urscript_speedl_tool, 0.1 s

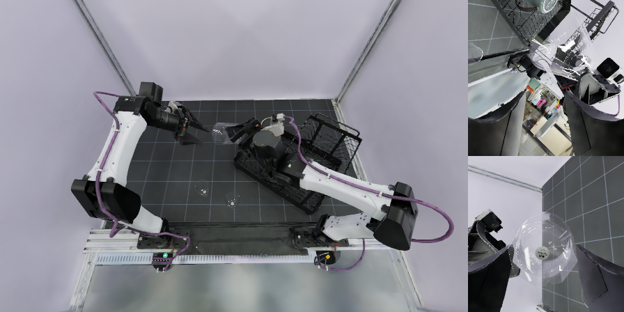R -6 559 409, -39 24 89, 51 86 -1, 70. L -117 548 398, 77 61 17, 49 -74 45, 44. Camera 856, -2 87 50, 100 2 0

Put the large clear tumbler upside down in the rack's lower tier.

speedl(in_tool([0.007, 0.056, 0.027, -0.32, -0.10, -0.44]), a=5) # right
rq_move(171) # right
speedl(in_tool([-0.080, -0.099, 0.053, 0.38, 0.46, 0.39]), a=5) # left
rq_move(14) # left
